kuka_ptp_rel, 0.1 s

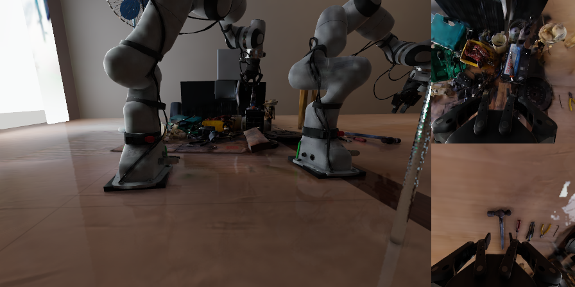R joints -34 32 -49 -100 50 116 76, 234 -956 178, 34 1 -94, 0 100 1, 50. L joints 82 -32 -121 -90 -16 122 -38, 499 -197 308, 35 -1 -94, -4 -100 0, 38. Camera -664 160 245, 97 -12 -23, -12 -99 0

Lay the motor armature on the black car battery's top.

R: GRIP(50.1)
L: PTP_REL {A1 0.18, A2 0.20, A3 -0.30, A4 -0.05, A5 0.27, A6 0.08, A7 -0.14}
L: GRIP(38.1)
